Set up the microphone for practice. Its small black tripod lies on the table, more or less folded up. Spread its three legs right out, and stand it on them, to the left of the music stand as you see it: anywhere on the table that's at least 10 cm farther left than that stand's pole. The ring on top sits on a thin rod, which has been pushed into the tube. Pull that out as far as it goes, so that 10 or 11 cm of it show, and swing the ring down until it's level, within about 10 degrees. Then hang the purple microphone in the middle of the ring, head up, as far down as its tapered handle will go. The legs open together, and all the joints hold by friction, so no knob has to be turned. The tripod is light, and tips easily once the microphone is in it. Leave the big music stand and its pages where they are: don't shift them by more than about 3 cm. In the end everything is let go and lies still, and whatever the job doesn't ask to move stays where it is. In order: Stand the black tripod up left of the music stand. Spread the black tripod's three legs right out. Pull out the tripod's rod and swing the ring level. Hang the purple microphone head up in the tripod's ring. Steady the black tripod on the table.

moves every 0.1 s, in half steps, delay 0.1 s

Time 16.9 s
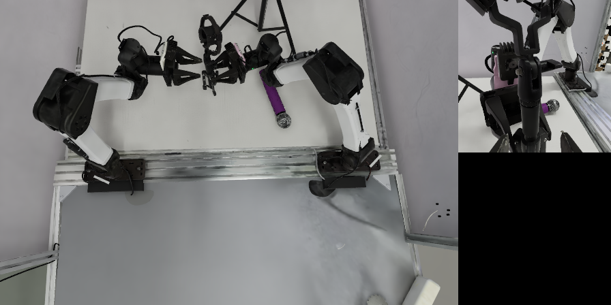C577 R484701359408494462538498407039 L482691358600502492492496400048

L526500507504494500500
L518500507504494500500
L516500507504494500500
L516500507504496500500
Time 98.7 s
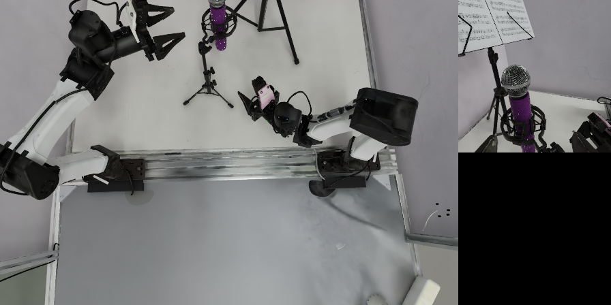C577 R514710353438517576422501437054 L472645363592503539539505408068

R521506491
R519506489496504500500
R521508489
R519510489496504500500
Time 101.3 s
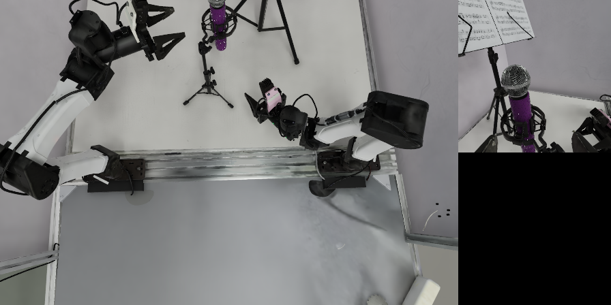C577 R519710351441518578420500440054 L472645363592503539539505408068

hold
hold
hold
hold
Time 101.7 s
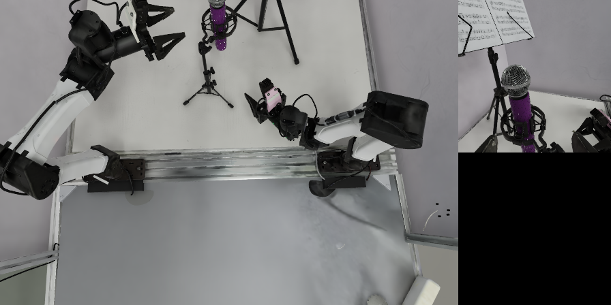C577 R519710351441518578420500440054 L472645363592503539539505408068

done
